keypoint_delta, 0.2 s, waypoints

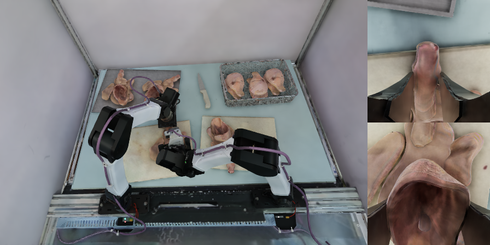R -94 903 411, -25 56 79, 96 3 28, 76. L -126 904 548, -1 91 42, 100 0 3, 31. Camera 931, -5 85 53, 100 6 0

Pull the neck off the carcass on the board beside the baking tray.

R508512488522522487476515482 L502455570478447573518453569
